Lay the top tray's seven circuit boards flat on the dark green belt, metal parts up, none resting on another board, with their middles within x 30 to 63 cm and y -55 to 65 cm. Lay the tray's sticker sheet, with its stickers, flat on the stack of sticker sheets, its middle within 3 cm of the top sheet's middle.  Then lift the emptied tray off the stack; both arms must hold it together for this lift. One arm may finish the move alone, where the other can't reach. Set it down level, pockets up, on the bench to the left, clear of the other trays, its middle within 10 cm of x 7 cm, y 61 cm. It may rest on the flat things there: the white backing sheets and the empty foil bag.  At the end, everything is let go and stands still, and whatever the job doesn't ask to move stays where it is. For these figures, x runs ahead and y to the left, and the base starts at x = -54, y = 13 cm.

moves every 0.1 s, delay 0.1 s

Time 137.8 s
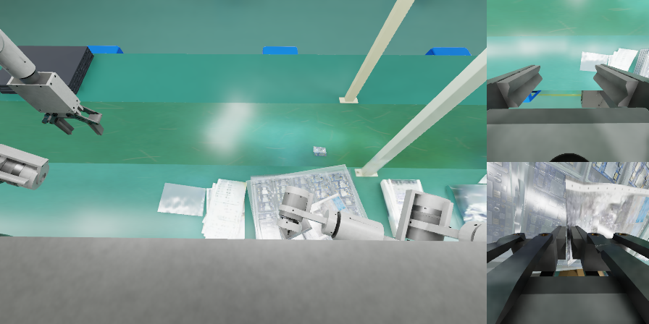C563 R555727290531594513587467536005e602639266 L383645346498600499600502498076e356612308 E500561

R503488501
R501498500
hold
hold
hold
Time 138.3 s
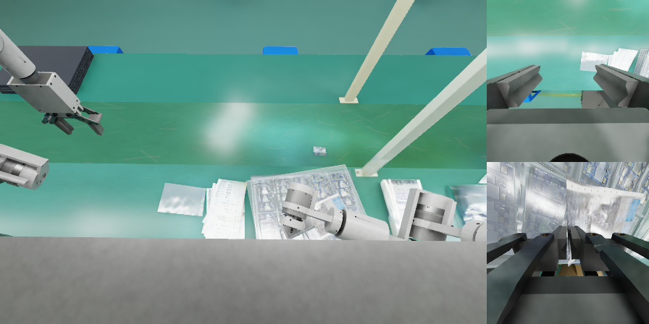C563 R556723291530594514587467536005e603639267 L383645346498600499600502498076e356612308 E500561

R503492503500502500496
R507483506
R512470510500504500496
R516459513500506499496
R517455514500506499496
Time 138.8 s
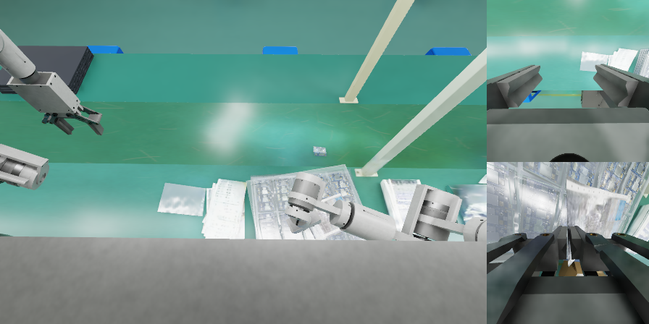C563 R561711294532594512589466531004e605638270 L383645346498600499600502498076e356612308 E500561

R517454514500505500496
R519454515500506500496
R520454515500506500496
R528457516500505500496
R536460517500505500496
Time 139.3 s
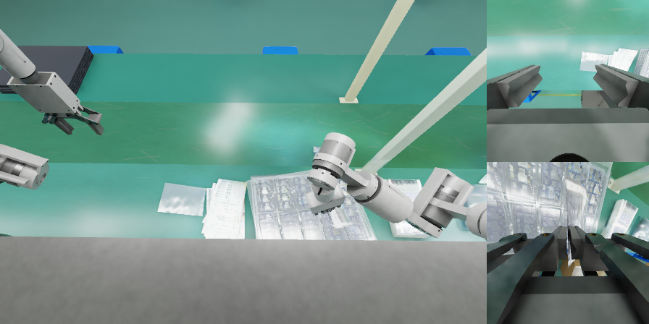C563 R574684303533594508592466521004e613635280 L383645346498600499600502498076e356612308 E500561

R546470517
R554480516
R563490515
R566497513500499500498e570485500
R567500513500498500498e575479495
